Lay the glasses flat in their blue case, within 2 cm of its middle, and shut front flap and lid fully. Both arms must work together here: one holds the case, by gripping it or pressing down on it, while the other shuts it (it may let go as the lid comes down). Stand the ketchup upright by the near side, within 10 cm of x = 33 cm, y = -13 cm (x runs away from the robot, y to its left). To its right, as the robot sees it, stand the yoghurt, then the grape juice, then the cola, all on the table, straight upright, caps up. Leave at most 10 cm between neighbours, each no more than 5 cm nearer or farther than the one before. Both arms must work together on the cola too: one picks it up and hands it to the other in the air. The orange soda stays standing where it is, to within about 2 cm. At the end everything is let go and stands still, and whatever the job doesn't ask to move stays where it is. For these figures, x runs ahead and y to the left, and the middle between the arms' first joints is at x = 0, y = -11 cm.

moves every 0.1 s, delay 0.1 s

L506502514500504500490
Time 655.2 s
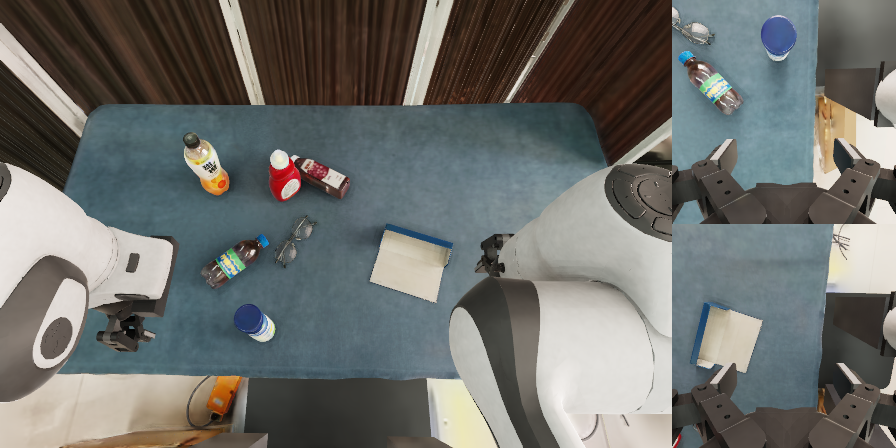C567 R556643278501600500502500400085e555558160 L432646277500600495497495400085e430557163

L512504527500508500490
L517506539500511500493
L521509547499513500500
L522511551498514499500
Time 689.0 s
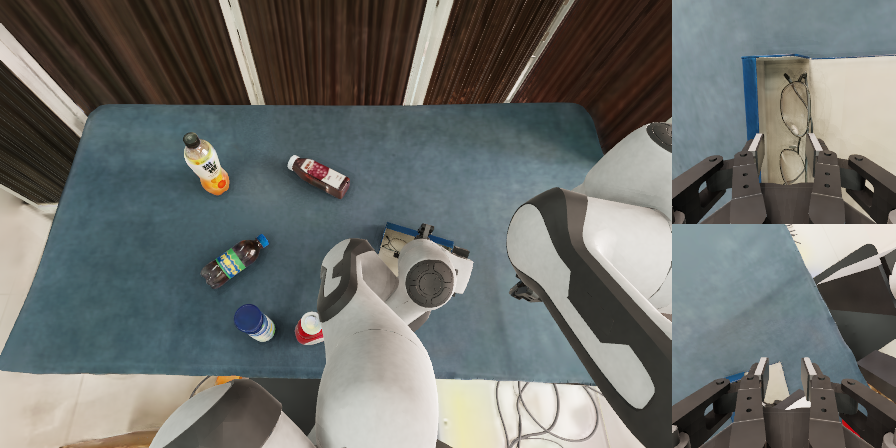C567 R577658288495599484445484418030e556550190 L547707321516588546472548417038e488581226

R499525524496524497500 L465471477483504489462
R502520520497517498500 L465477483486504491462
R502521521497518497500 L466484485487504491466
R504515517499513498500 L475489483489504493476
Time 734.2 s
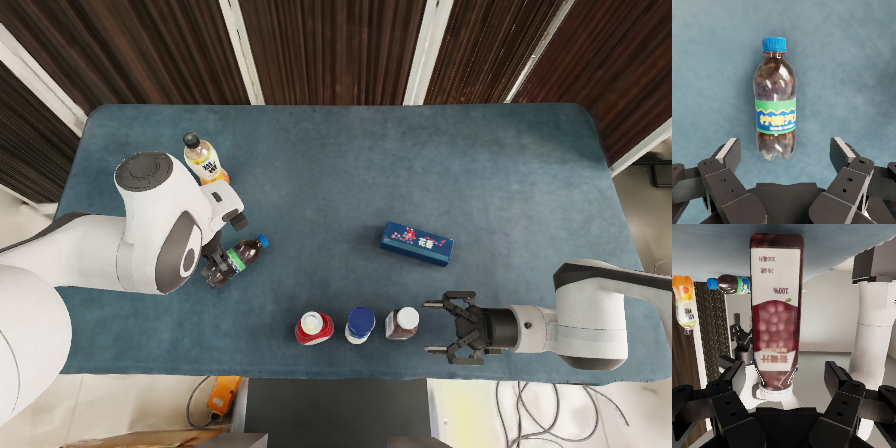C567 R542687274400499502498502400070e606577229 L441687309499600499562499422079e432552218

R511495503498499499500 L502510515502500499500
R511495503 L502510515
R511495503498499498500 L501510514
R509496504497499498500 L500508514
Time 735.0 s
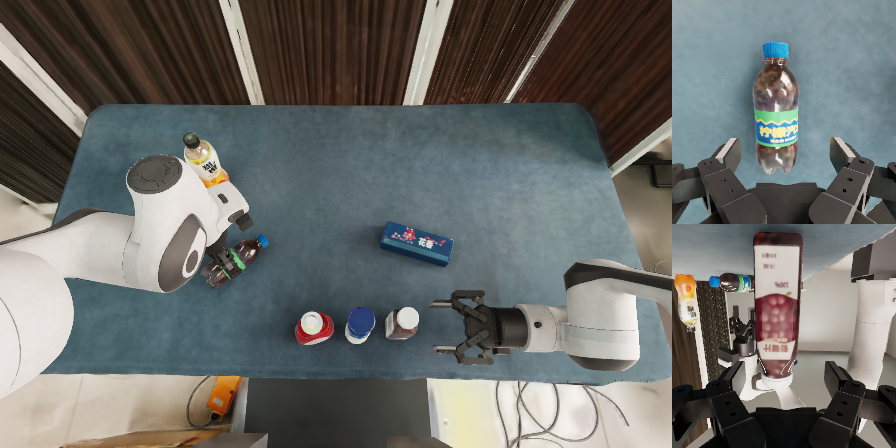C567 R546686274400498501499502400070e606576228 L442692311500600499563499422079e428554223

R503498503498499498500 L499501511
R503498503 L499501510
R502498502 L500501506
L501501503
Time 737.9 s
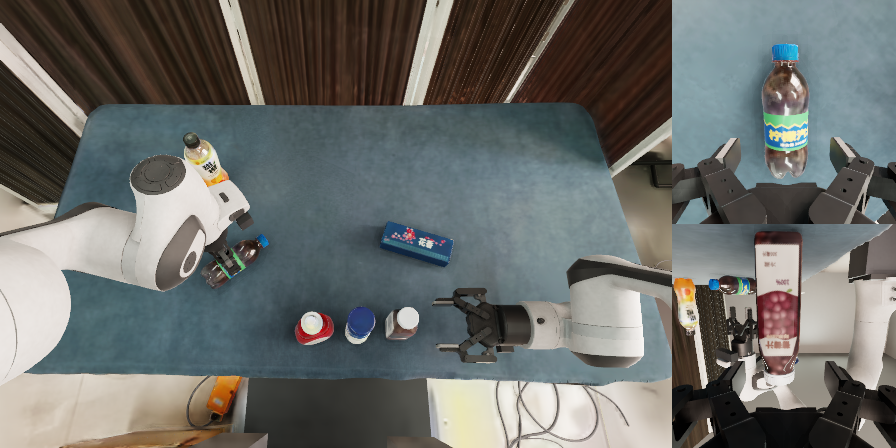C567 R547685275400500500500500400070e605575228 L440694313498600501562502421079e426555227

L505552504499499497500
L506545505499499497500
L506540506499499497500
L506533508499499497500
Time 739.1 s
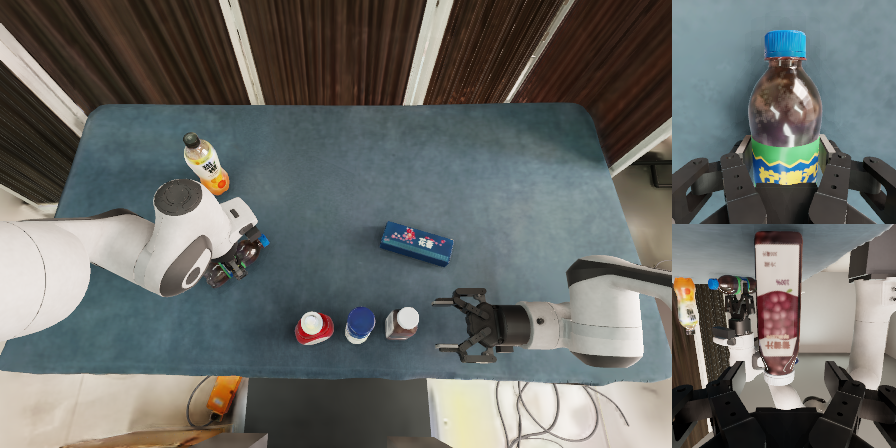C567 R547685275400500500500500400070e605575228 L441712314499600500562500422054e419564241

L501504500500500499460
L501504500500500499460
L501504500
L501504500
L501504500
L501504500
R502495505497500496495 L501489500
R504488510494500492495 L501473500
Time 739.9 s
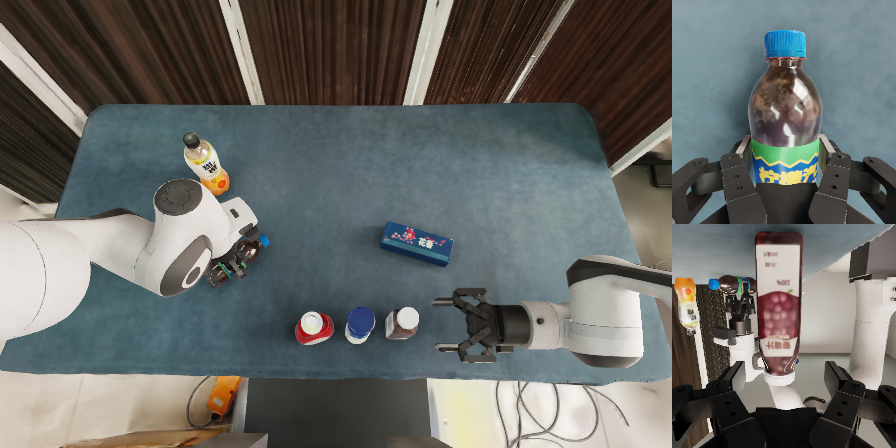C567 R547685275400500501499500400069e604575228 L441712314499600500562500422054e419563241

R507482515491500488500 L501459499
R505482513492499489500 L499459498
R505478514491499486500 L506455495500504499490
R504477514489499485500 L515455492500506497490
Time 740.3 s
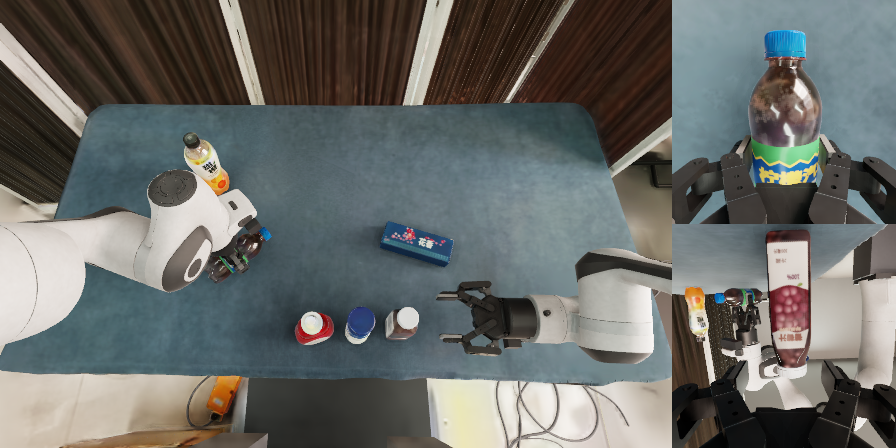C567 R549683279400506503497495400065e600571227 L444706316503600501563499422054e419561238

R503476515488499484500 L523457489499507495490
R503475515488500483500 L530465487499509493490
R503475515488500482500 L535473485500510491490
R503475514488501482500 L539479485500511490490
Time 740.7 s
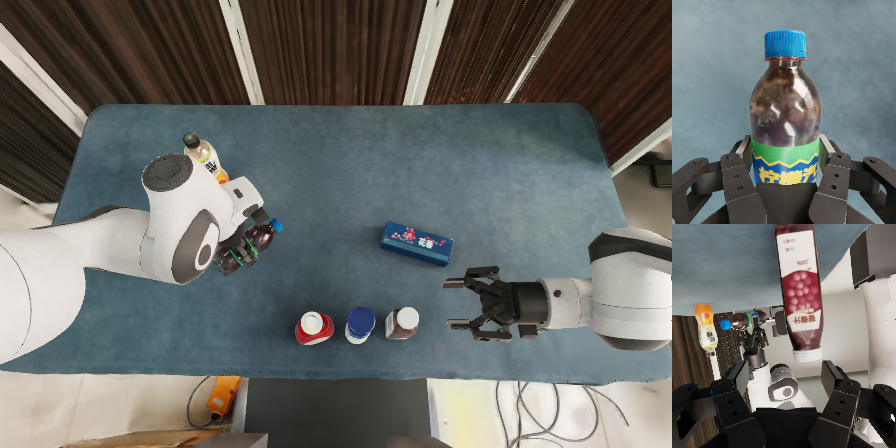C567 R551677284402518502495486401065e591564224 L453696317511599501559495419054e423558232

R502481509490501486500 L526486485500509493490
R502481510491502486500 L527488487500509493490
R502481511490502486500 L529488488501510492490
R503479513489503484500 L536487489502510489490
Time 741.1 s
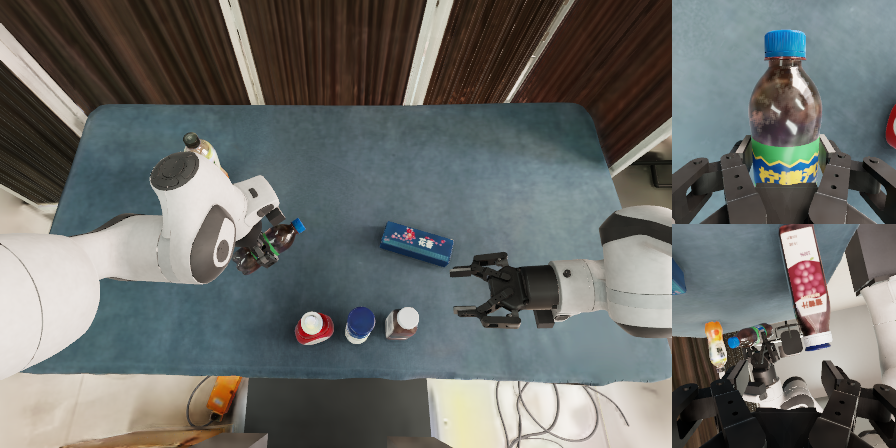C567 R553672289405530502492479403065e581558221 L465693316521598501551490415054e425557230

R501482511491502487500 L528489490501508492490
R501480512491502486500 L530490492502508491490
R502480513491503486500 L534490494503509490490
R503478515490504485500 L541489495504510487490
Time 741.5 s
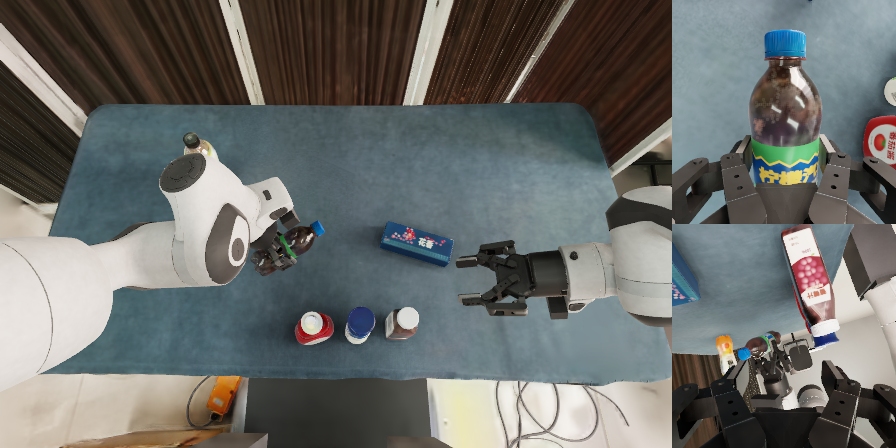C567 R555667292409541502486473405065e574555218 L475690314530595500543486411054e426557230

R502482511491503487500 L532491497503508489490
R502481511491503487500 L535491498503508488490e498502505
R503481511490503486500 L537491499504508487490e495504508
R505480512490504484500 L544490499505509486490
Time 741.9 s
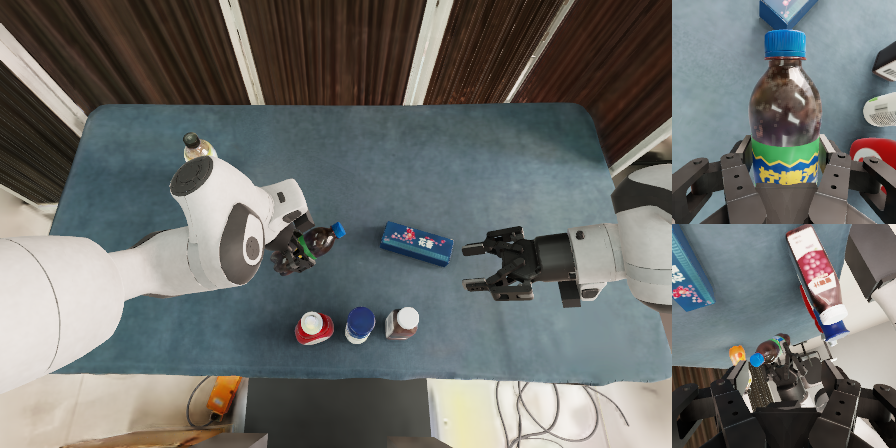C567 R556662297413550503479468408065e568553215 L486688313539592500535485408054e425557231

R504484508491502486500 L537492498504508489490
R504483508491503485500 L540491497504508488490
R504482509491503485500 L543491498505508487490
R505480511490504483500 L548489498506509485490
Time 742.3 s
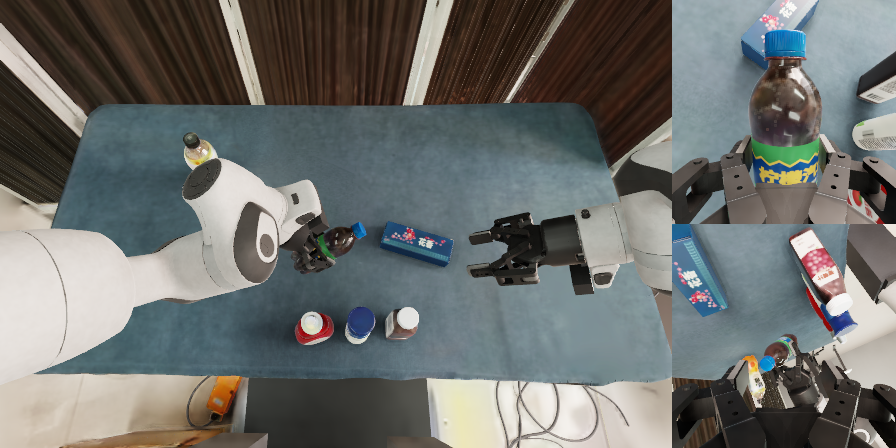C567 R558657301419559503471465411065e563552212 L497686313549587500527485405054e423559235

R504484508492503486500 L538491498504507488490
R504483509492504486500 L540490498505507487490
R505482510491505485500 L542489499505507486490
R506480512490506484500 L549488499506508484490
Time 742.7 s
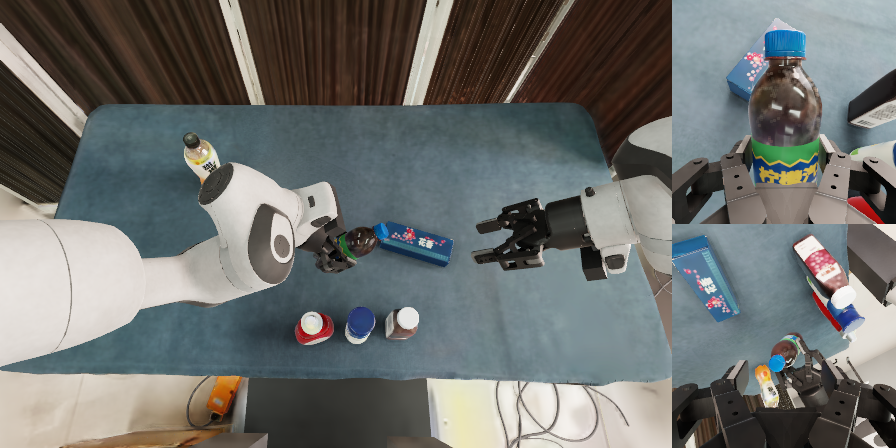C567 R560652305426567503463463415065e559551210 L508684312557582500519487403054e419563240

R504484509492504486500 L540489498505506487490
R499490509493504486500 L543489498506506486490
R494498509493505486500 L545488498506507485490
R492502509493505486500 L548487498507507485490
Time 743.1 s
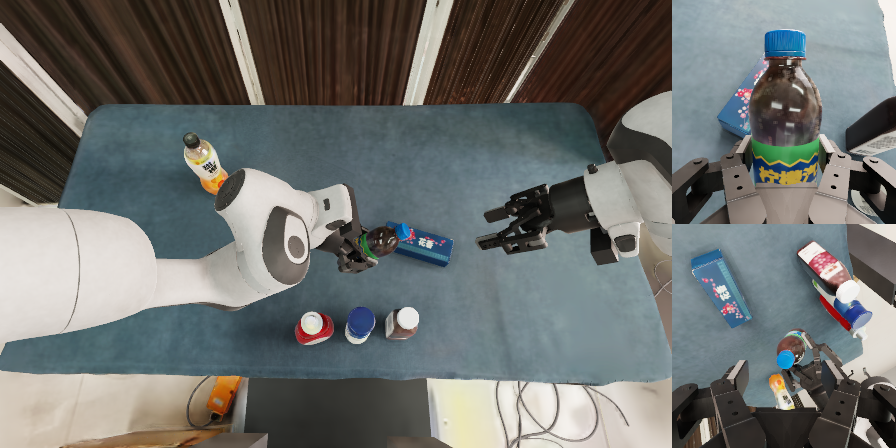C567 R561649309434575502455462419065e557551209 L519683312566575500512489401054e416569247

R492502506494504488500 L542487498506506487490
R494500502495502491500 L538487498506505487490
R498498499496502494500 L534487498505505489490
R500498498497501495500 L530487499505505489490e493520516
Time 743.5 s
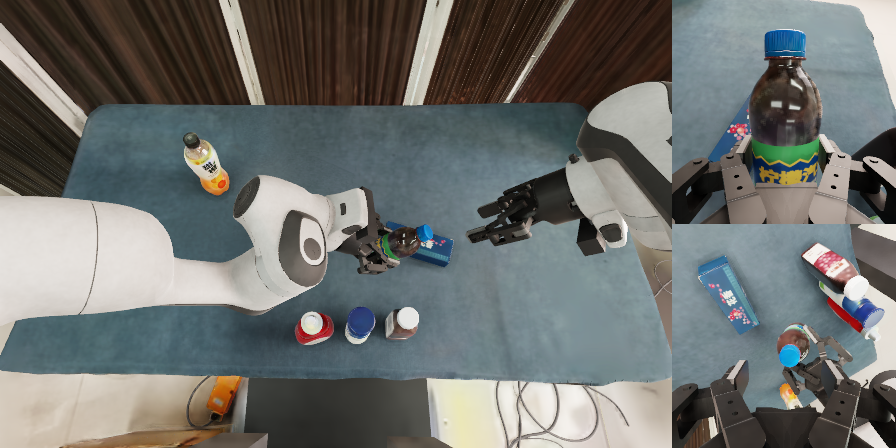C567 R559650312439579502449463422065e555551209 L530682312573568500506493400054e413576254

R501498498498501495500 L527487499505504491490
R501498498498500495500 L524486499505503492490
R500497498498500496500 L521486498505503493490
R498497498499500497500 L518486498504503493490
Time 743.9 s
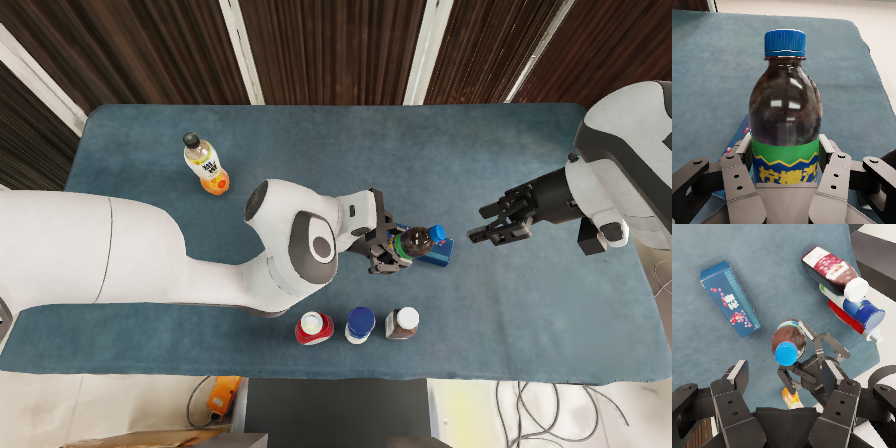C567 R560650312441581501448463423065e555551209 L536681312577563499503495400054e413581259

R498498499 L516486498504503494490
L516486498504502494490
L516486498504502494490
R501502499 L514486497504502495490
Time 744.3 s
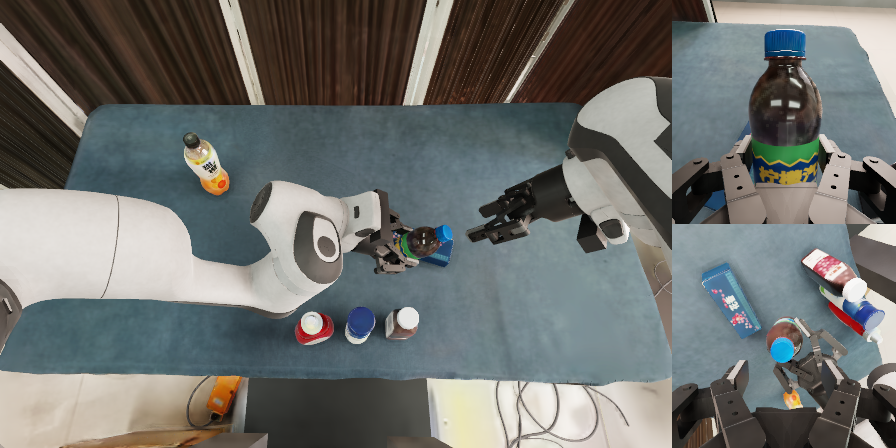C567 R559649312443582500447464423065e553551208 L539681312580561499502497400054e412584261

R501502499 L511487497503502496490
R500502499 L508487498503502497490
R500502499 L506487498503502497490
R500502499 L506487498503502497490
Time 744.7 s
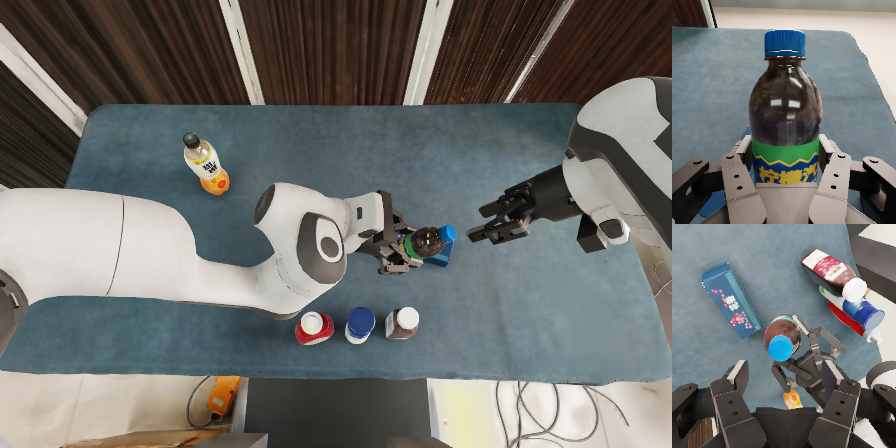C567 R559649311443582500447464423065e553551208 L541681312581559499501497400054e412586262

R501502499 L506487497503502497490
L504489497502501498490
L502492498
L499496499
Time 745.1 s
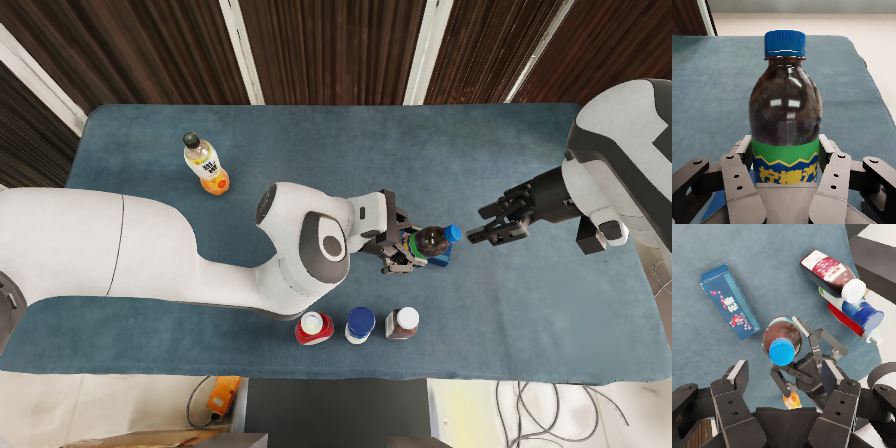C567 R559649311443582500447463424065e553551208 L543678311582558499500499400054e412585262

L497499500
L496501500
L497501498
L499501497
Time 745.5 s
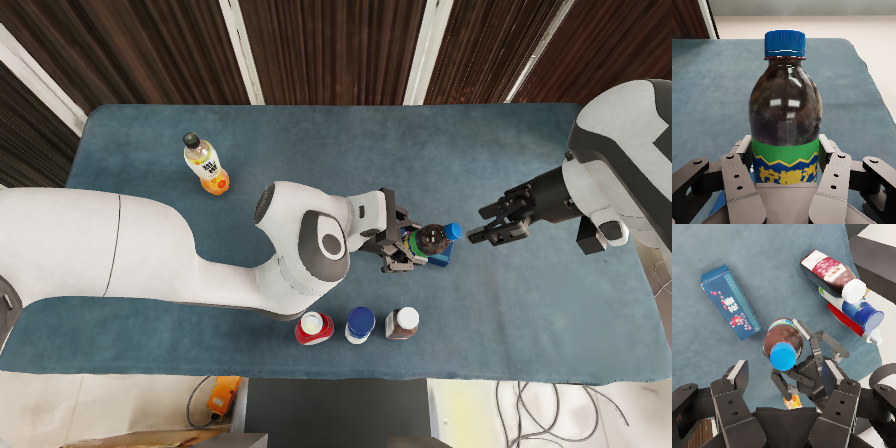C567 R559649311443582500447463424065e553551208 L543677312582557500500500400054e412585262

L500501496
L500501497
L500500498
hold
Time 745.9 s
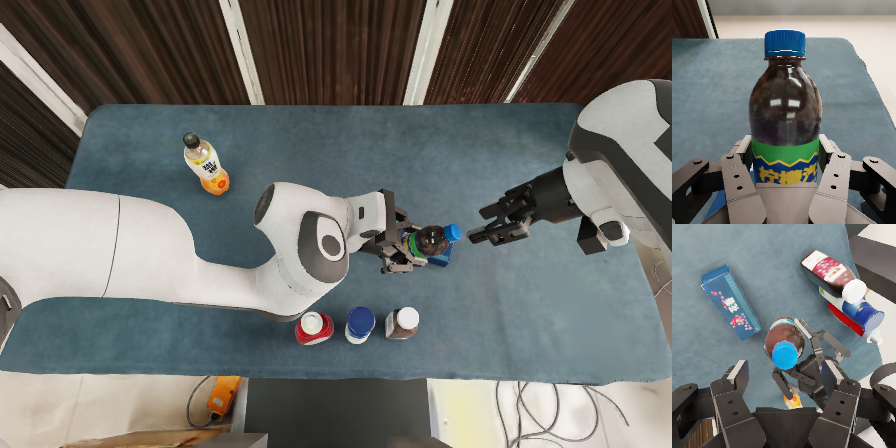C567 R559649311443582500447463424065e553551208 L543677311582557500500500400054e412585262

hold
hold
R491511501
R483521501
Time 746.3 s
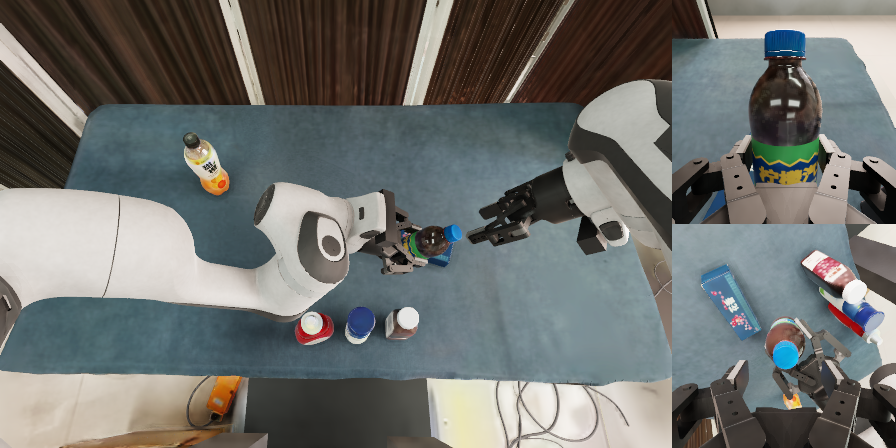C567 R559649311443582500447463424065e554551209 L543677311582557500500500400054e412585262

R477528501
R473530501
R476525501
R480520501
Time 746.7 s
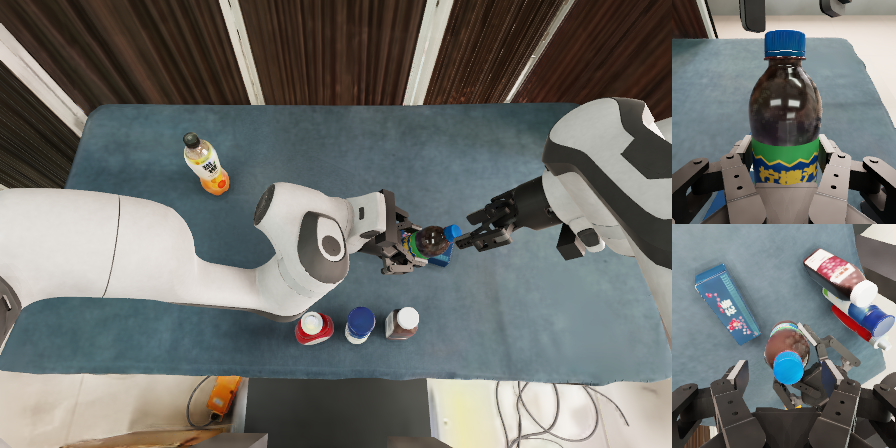C567 R555657311443582500447463424065e555551210 L543677311582557500500500400054e412585262

R486511502
R490505502
R493501502501501501460
R494500502501501501460
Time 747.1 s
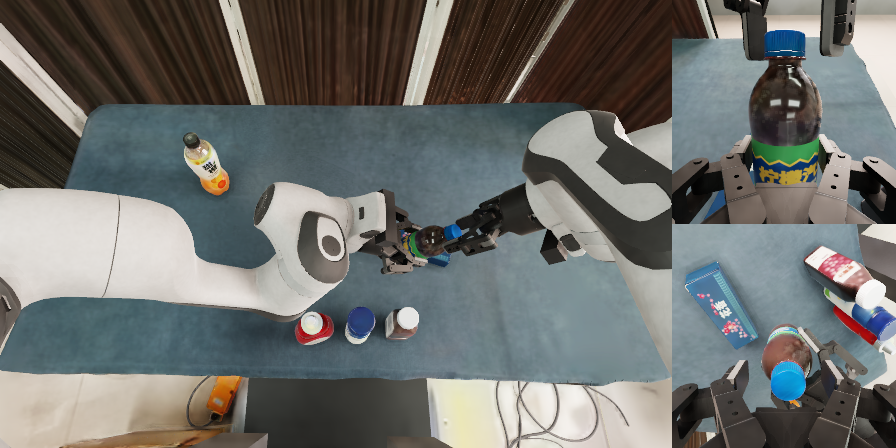C567 R553661311443582500447463424063e555551211 L543677311582557500500500400054e412585262

R494500502500500501460
R494500502500500501460
R494500502500500501460
R495500502500500500469
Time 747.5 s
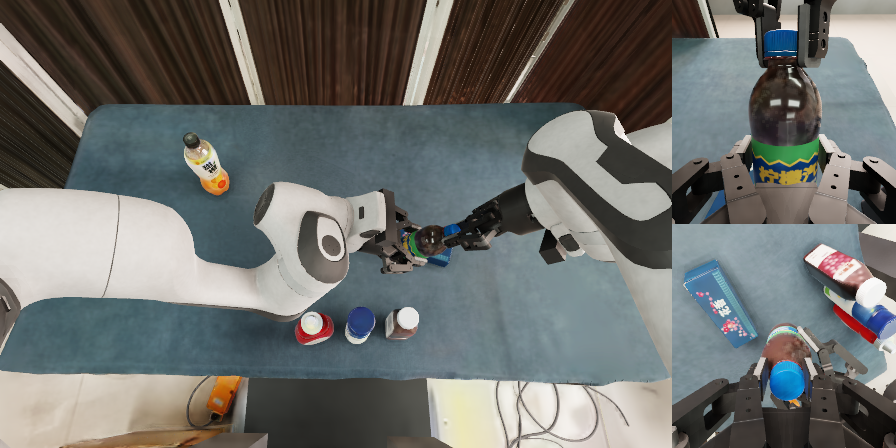C567 R552661311443582500447463424030e555551211 L542677312582558500500500400054e412585261

R497500501500500500473 L501500498
R498500501500500500473 L502500498
R498500501500500500473 L502500498
R498500501 L502500498
R498500501 L502500498
R498500501 L502500498
R498500501 L502500498
R498500501 L502500498500501500531
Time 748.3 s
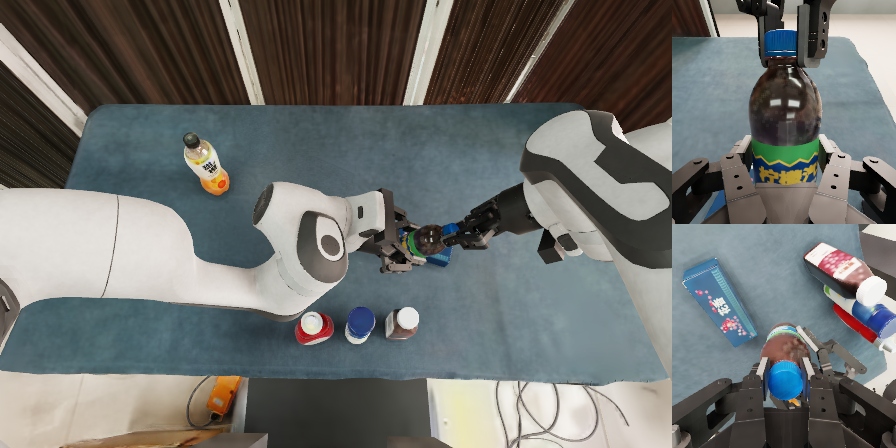C567 R552661311443582500447463423028e555551211 L542677312582558500501500400054e412585261

R498500501 L502500497500501500531
R498500501 L502500497500501500531
L500502500501500500523
R503496500 L496505503500499501514
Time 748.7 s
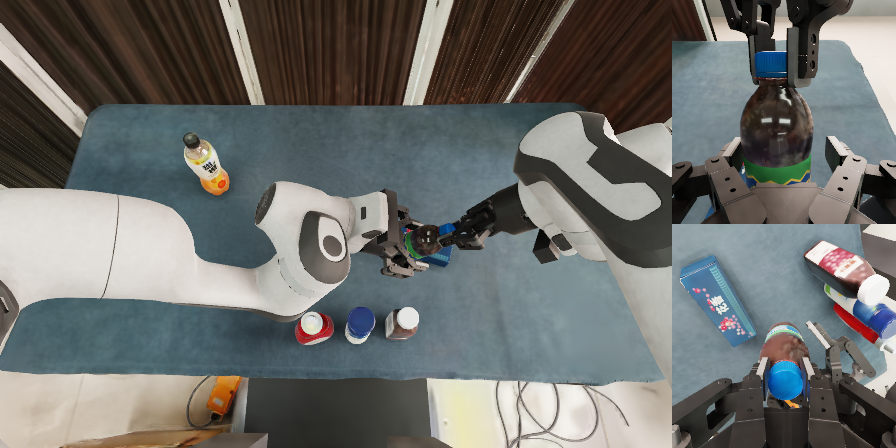C567 R550662311443582500448463423028e556551212 L544676310582557499499500400076e412585261

R505495500 L494506504
R505495500 L494506504
R505495500 L495505504
R504495500 L497503503
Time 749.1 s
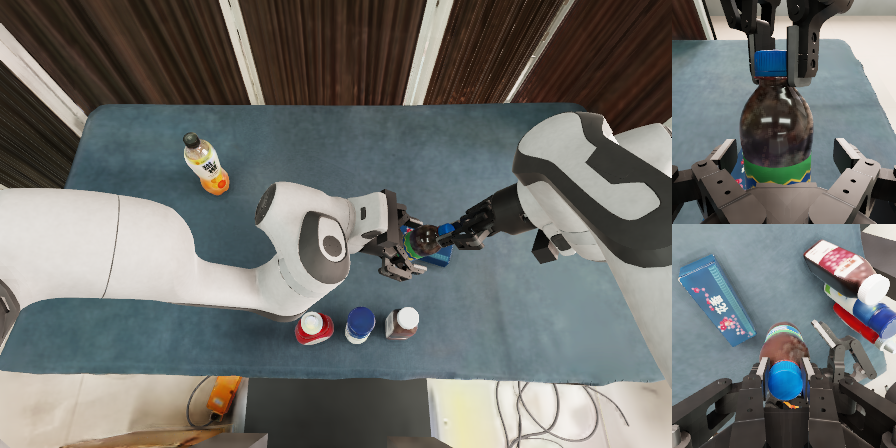C567 R550662311443582500448463423028e556551212 L543677311582557499499499400085e412585261

R503496499 L499501502
R501496499
R500497498
R499498497
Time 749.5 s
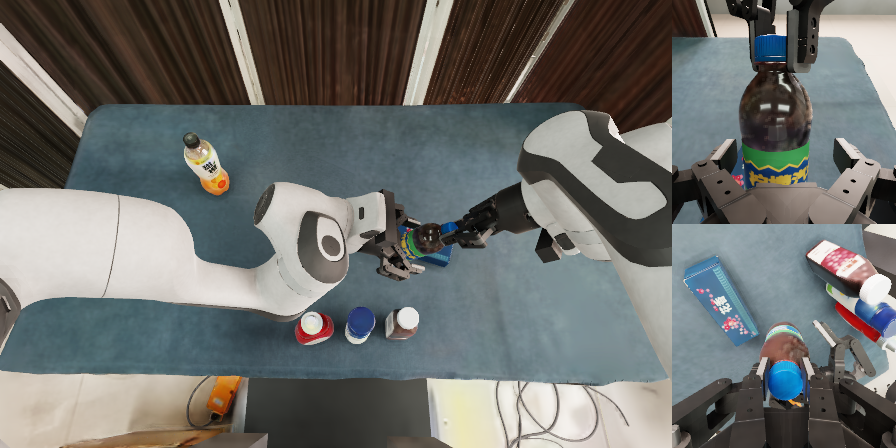C567 R551661312443582501447464423028e556551212 L543678311582558499500499400085e412585261

R499498497 L488491501
R499499497 L476482501
R499499498 L473480500
R514501494500500499490 L468477496
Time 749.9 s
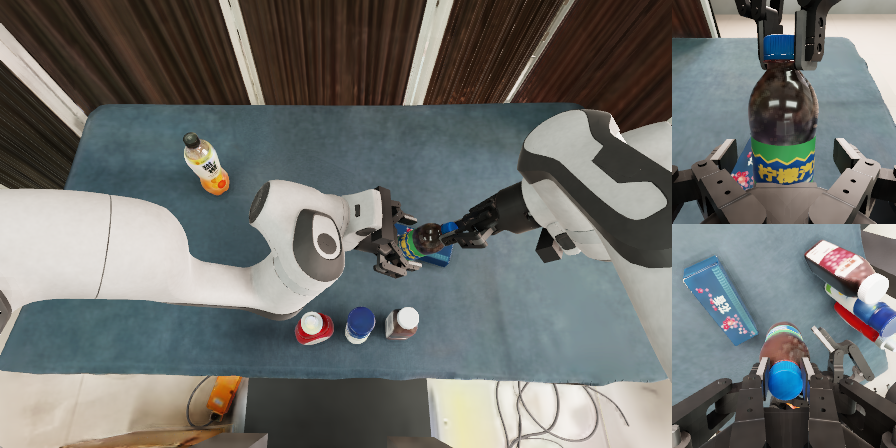C567 R551661312443582500447463423028e555551211 L540675313582558501501500400085e410583260

R529502491500500497490 L467477493
R541503488500500495490 L468477491
R546506479500499491490 L478483490
R545508472500498488490 L487490490
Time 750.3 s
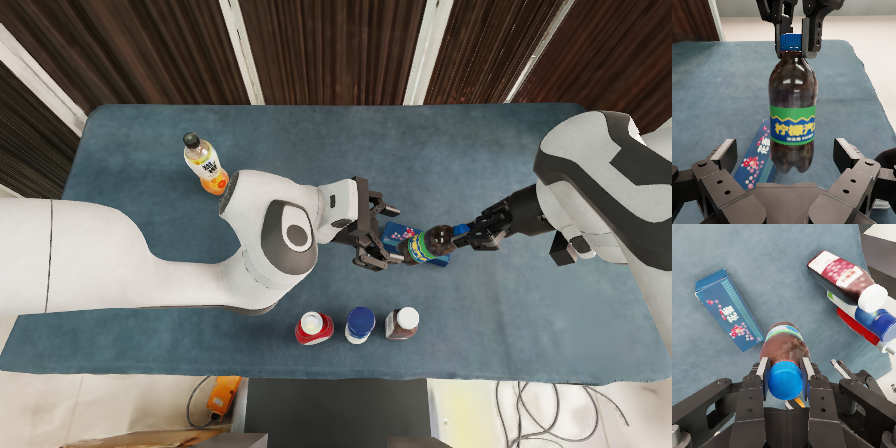C567 R558660310444583501445464425028e555551210 L530669314582557502501501400085e404578253

R540510467500497486490 L496496490
R533512460500497483490 L501497490
R529513456501497481490 L503497491
R527514455501497480490 L502496493
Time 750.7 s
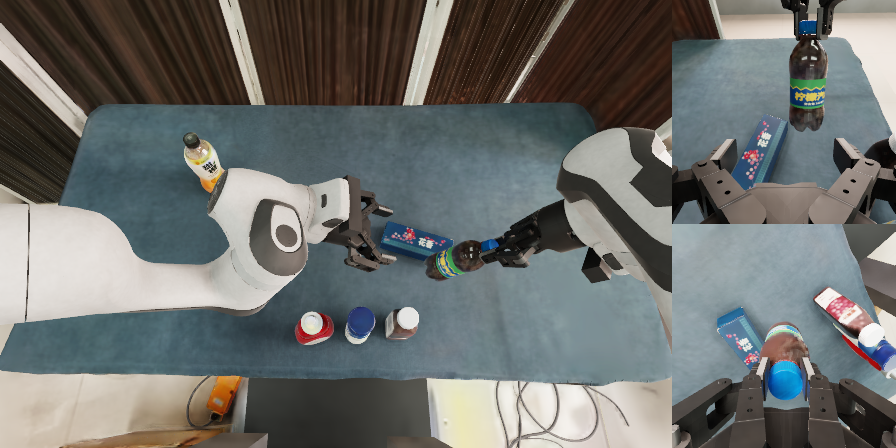C567 R569662302453588500441468426028e552551207 L528668313581558501501501400085e402576250

R514516454502497478490 L501497495
R501517453502497478490 L500498497
R491517455503497478490 L499499499
R478516461502496477490
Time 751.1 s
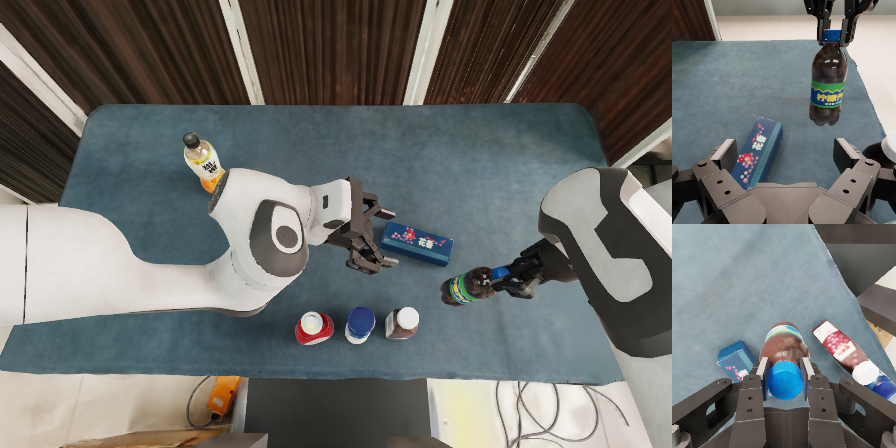C567 R572665290466594499437476426028e541551198 L528667311582558500500500400085e402576250

R470513468503497477490
R465511474503498478490
R467513480504499480490
R473515485505500482490
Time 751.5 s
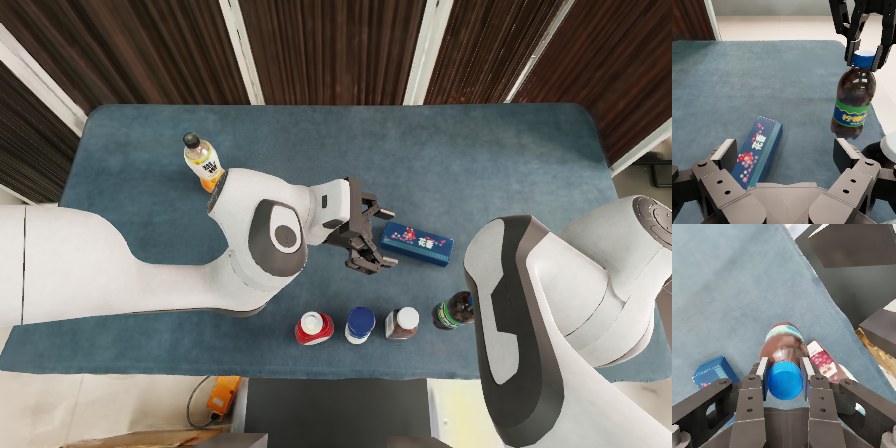C567 R562669281483598496436486424028e527555186 L528667311582558500500499400085e402576250

R480516489505500485490
R486515493505499487490
R493515497504499491490
R498515500504499494490
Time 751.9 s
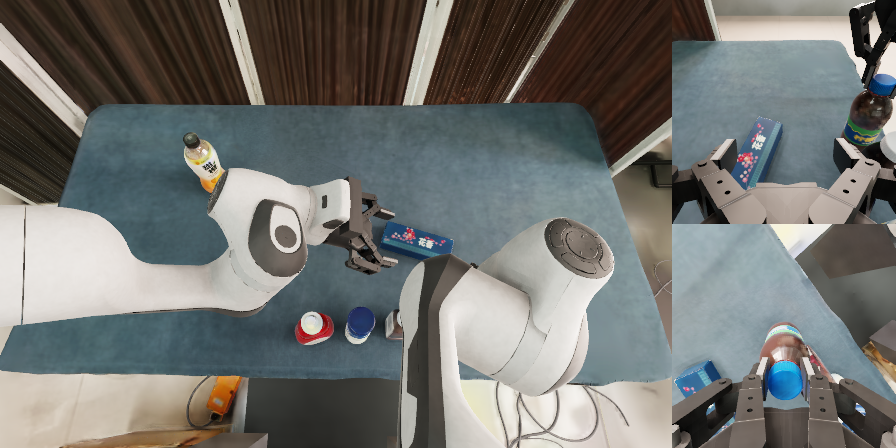C567 R553672277495600497435494424028e520560176 L528667311582558500500499400085e402576250

R502515502504499496490
R503515504504499497490e500499505
R502516504503499497490e501498507
R501516505503498497490
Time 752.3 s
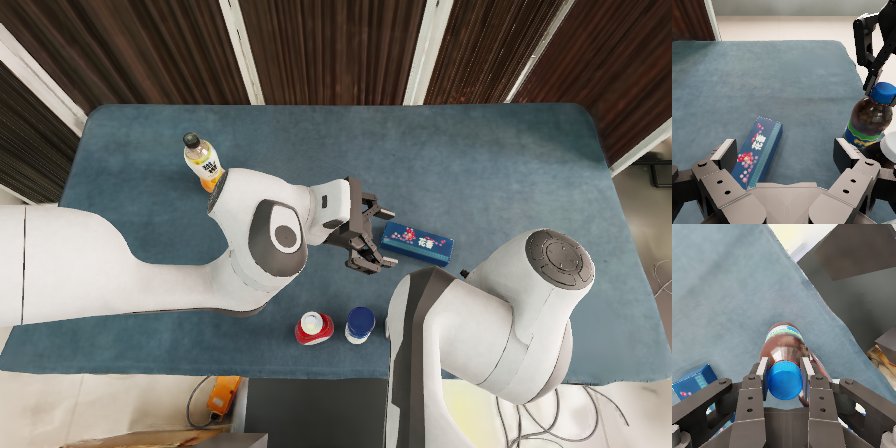C567 R553675276497600498434496425028e519561175 L528667311582558500500499400085e402576250

R502516505503498497490
R503514506503498498490
R504511506502498498490
R504508506502498498490
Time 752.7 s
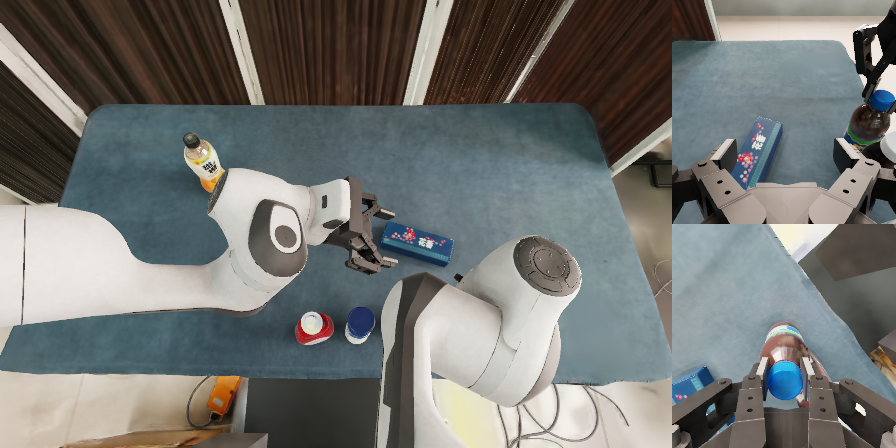C567 R552678275498600498434497425028e518561176 L528667311582558500500499400085e402576250

R504507507502498498490
R504506507503498498490
R503505507503498498490
R503505505502498499490
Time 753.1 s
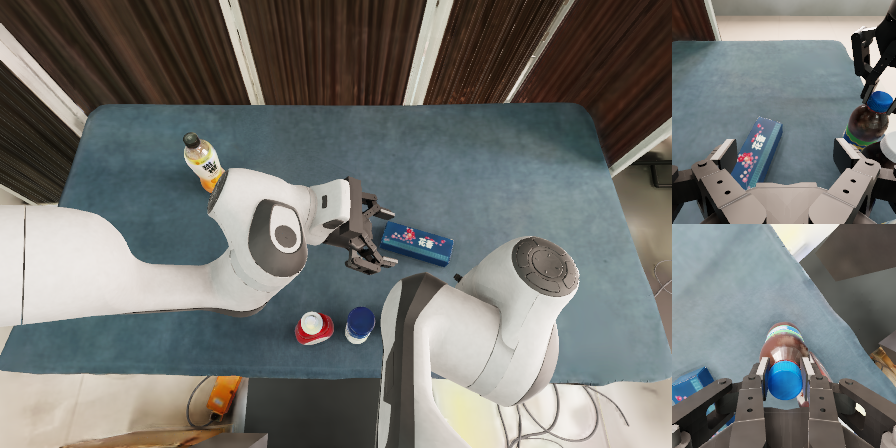C567 R552679275499600498434498425028e519561177 L528667311582558500500499400085e402576250

R502504503
R502502502
hold
hold
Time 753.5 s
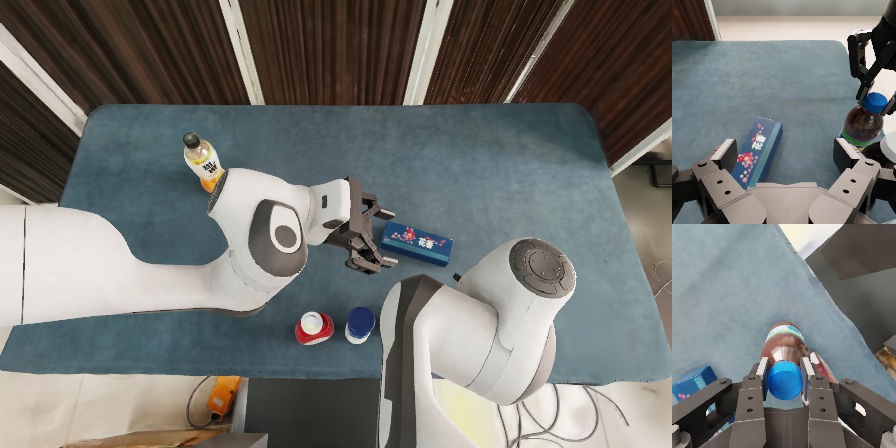C567 R553680277500600500435500424028e520560178 L528667311582558500500499400085e402576250

hold
R501501500500500500538
R501501500500500500538
R501500499500500500538
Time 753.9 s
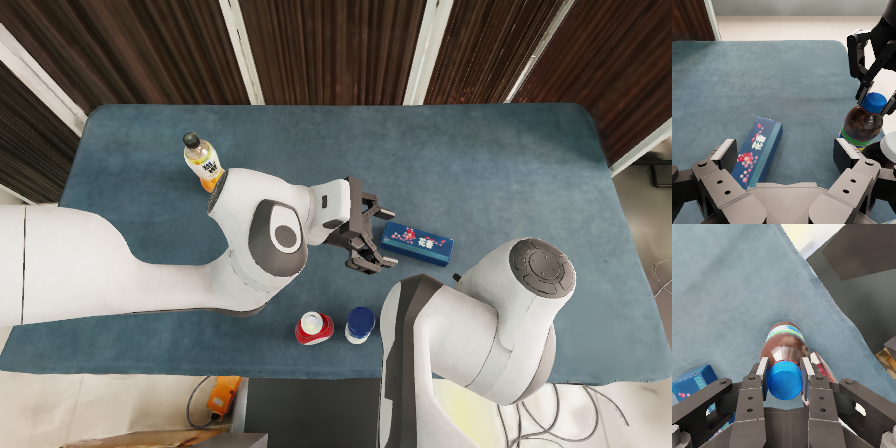C567 R553680277500600500436500424032e520560178 L528667311582558500500499400085e402576250

R500501498499500500529
R500500498499500500519
R500500498499500500510
hold
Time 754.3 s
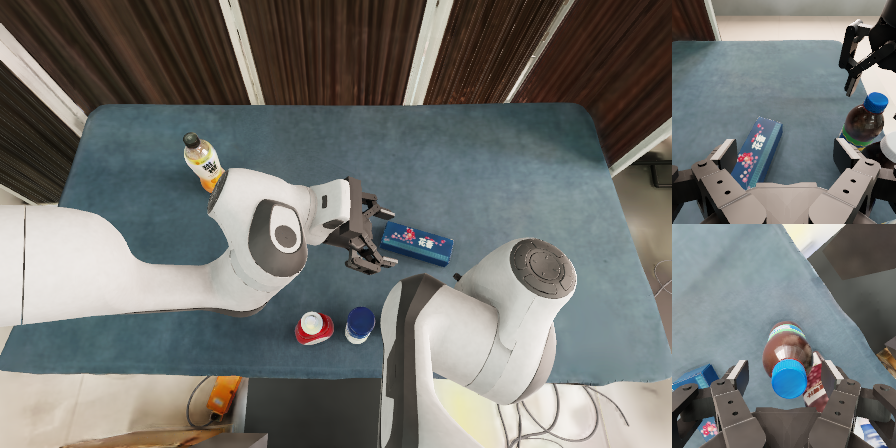C567 R553680277500600500436500424065e520560179 L528667311582558500500499400085e402576250

hold
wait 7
R499479499
R500459500
R500440502
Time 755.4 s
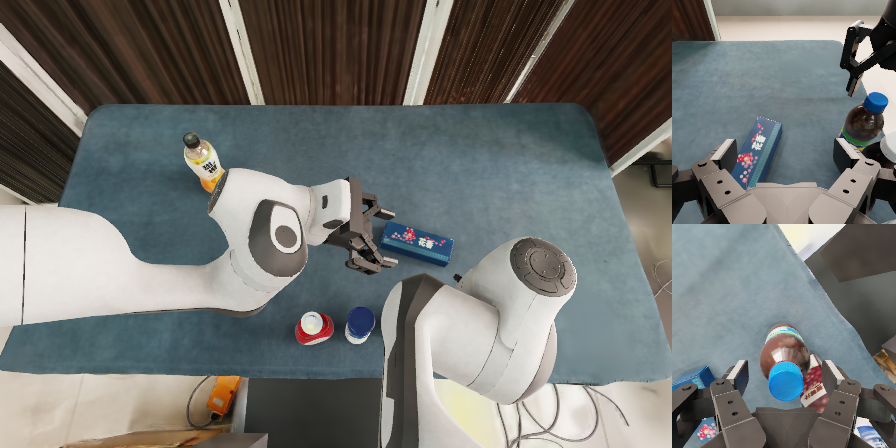C567 R553679276499600498436498423065e519560178 L528667311582558500500500400085e402576250

R499428504503501499500
R497444502503500498500
R496464500503500498500
R495483498
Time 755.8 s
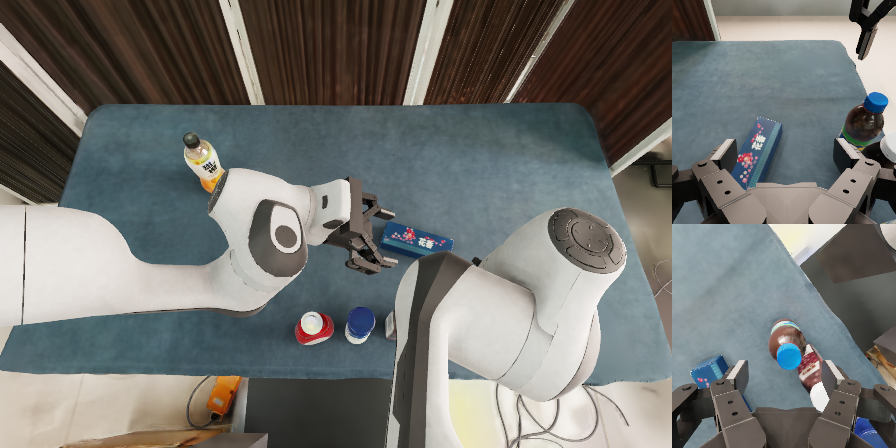C567 R554663277499600499436498423065e516564171 L528667311582558500500500400085e402576250

R495494498
R495497498
R495497499
R495497499
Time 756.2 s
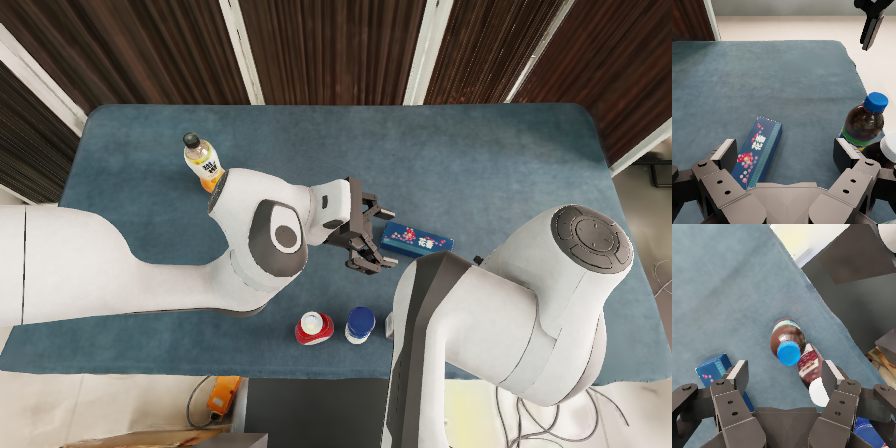C567 R554661277500600499436499423065e514566169 L528667311582558500500500400085e402576250

R496497499
R498498499
hold
hold
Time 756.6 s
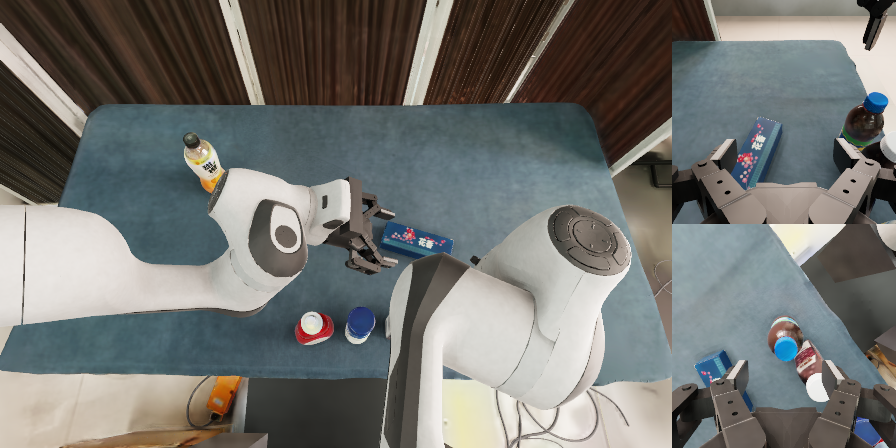C567 R553660277500600500436500423065e515566167 L528667311582558500500500400085e402576250

hold
hold
hold
hold
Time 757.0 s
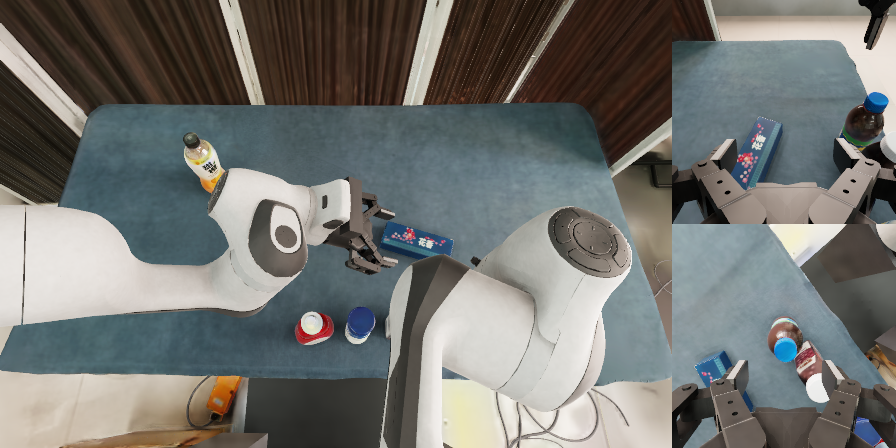C567 R553660277500600500436500424065e515566167 L528667311582558500500500400085e402576250

hold
hold
hold
hold
